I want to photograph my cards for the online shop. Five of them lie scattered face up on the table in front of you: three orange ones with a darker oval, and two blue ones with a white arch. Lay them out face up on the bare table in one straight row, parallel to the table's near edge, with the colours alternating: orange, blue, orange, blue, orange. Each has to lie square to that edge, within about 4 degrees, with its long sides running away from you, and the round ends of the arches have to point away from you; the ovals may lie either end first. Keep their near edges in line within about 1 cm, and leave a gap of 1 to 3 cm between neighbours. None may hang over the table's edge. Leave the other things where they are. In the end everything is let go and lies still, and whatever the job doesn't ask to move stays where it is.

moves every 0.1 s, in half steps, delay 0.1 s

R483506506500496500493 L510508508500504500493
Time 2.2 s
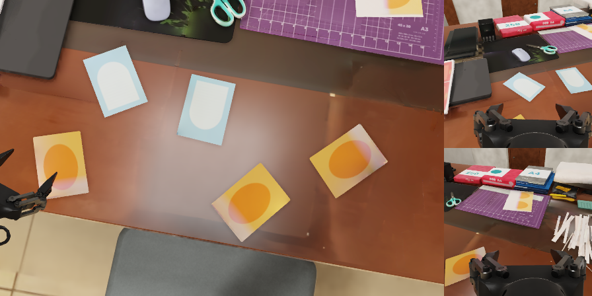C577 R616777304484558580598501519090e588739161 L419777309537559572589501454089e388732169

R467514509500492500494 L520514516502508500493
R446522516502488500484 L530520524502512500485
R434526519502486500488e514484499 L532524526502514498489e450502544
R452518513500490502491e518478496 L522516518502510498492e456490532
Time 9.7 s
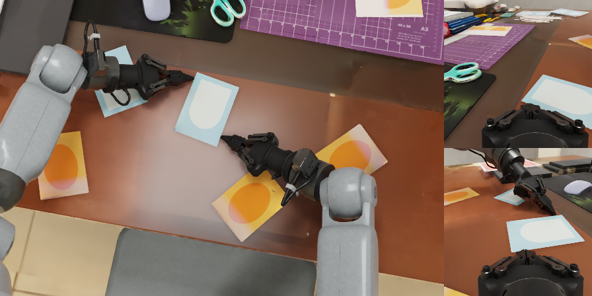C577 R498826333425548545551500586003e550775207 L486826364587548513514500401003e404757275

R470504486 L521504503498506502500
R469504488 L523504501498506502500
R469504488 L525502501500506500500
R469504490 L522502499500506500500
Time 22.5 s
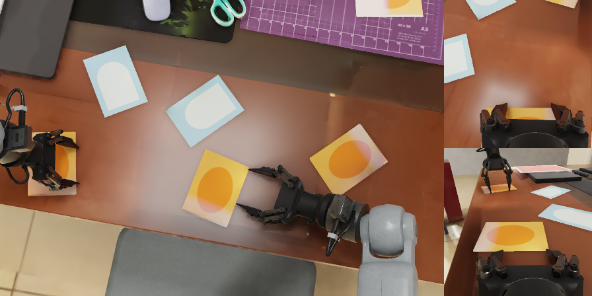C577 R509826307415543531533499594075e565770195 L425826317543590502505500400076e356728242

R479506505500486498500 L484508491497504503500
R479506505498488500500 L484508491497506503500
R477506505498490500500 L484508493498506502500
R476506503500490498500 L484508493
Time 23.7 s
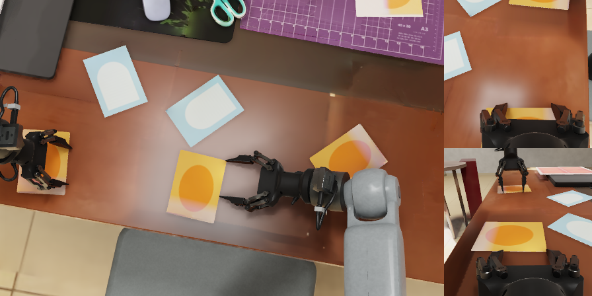C577 R500826310411543516517499599075e563772209 L421826316542591498496499400076e355727244

R485506497500492498500 L486508493498504502500
R485506497500494500500 L486508493
R489506496 L489508494
R492506493 L492508493
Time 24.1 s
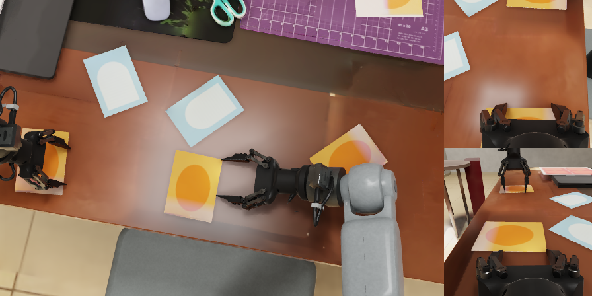C577 R498826311411543513514498599075e563772211 L420826316542591497494500400076e355726244

R496506493 L492508493
R496506493 L492508493
R496506493 L492508493
R496506493 L493508495
R496506493 L493508495
R496506493 L492508493
R487506495498496498500 L489508494498502502500
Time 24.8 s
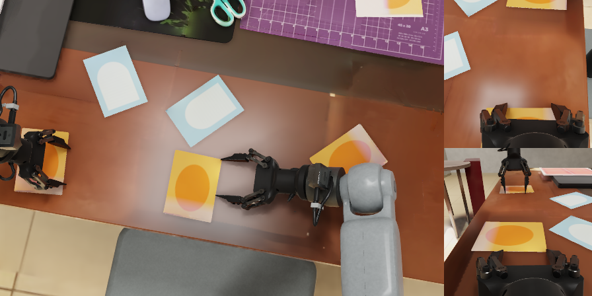C577 R498826311411543513514498599075e562772212 L420826316542591497494500400076e355726244

R477506497 L485508495498504502500
R471506496 L480508494498506502500
R469506497 L480508494498506502500
R469506497 L480506494497506503500
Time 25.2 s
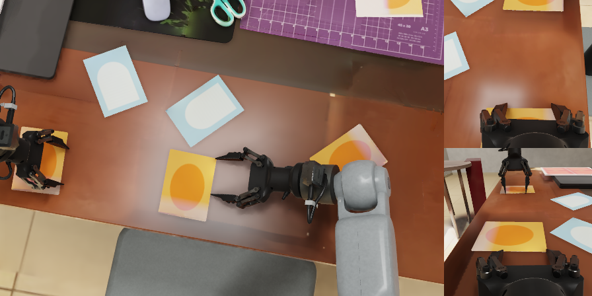C577 R495826311411543512513499599075e561772213 L419826316543590496490500400076e355726244

R469506497 L481506496497506503500
R471506496 L481508496498506502500
R470506494 L481508496498506502500
R468506495e475506499 L481508496
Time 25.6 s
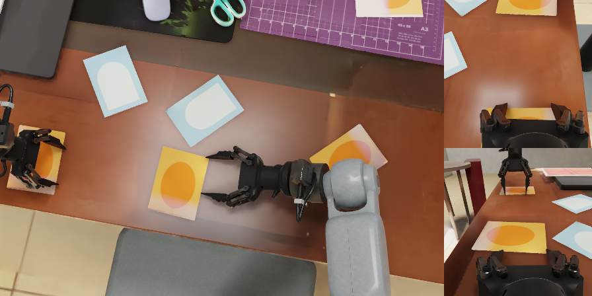C577 R490826312411543512513499599075e559773213 L417826316542590493486499401076e355726245

R468506495e473506500 L481508498498502502500
R471506496 L481508496
R472506496 L479508497
R471506496 L479508497
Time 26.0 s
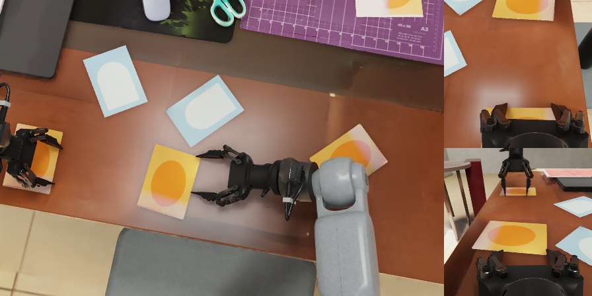C577 R484826313411543512513499599076e555774214 L415826316542590493484500401076e355725245

R468506495 L479508497
R470506494 L479508497
R471506496 L479508497
R471506496 L479508497
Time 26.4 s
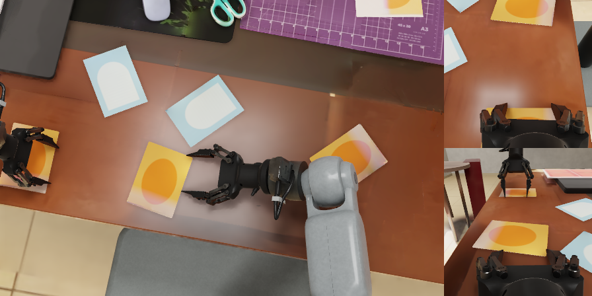C577 R480826313411543512513499599076e553774214 L413826317542590493484500401076e355725245

R471506496 L479508497499500504500
R471506496500502498500 L479508497
R471506496e473504490 L479508497498502502500
R470506492500502500500e471504490 L479508497
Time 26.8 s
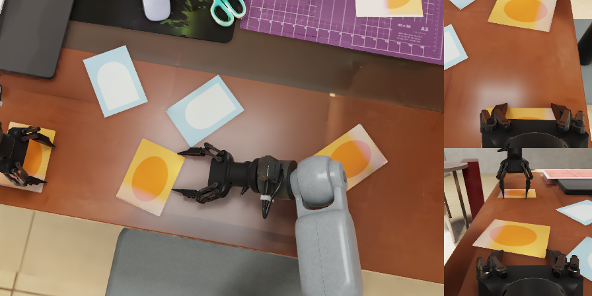C577 R475826314411544513514499599076e550775214 L411826317542591493483500401076e354724245

R472506494 L479506497
R474506495498502498500 L477508497
R474508495500504498500 L479508497
R472506496 L481508496
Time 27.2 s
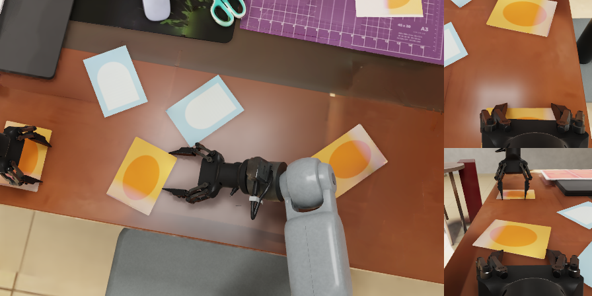C577 R469826315411543516517499598076e546775213 L409826317542590492482500402076e354724246

R472506492500502500500 L479508497
R472508494 L479508497
R480508492 L483508496
R490508492 L485508495
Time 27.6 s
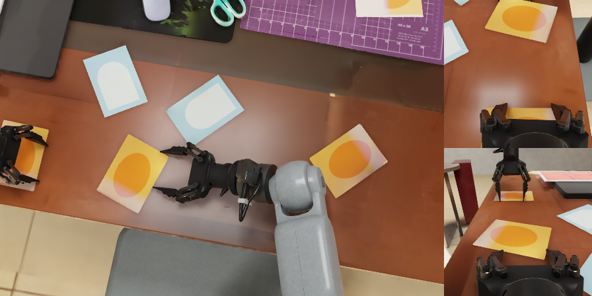C577 R465826315411543518519498598076e543776212 L407826318542590492482500402076e354723246

R496508493 L487508495
R496508493 L489508494
R498508492 L489508494
R498508492 L489508494
R498508492 L489508494
R498506492 L489508494
R505496495498500498500 L492494493496498501494
R514484497498502498500 L498480492495496497494
R540476505500508498481 L519472492497492486475
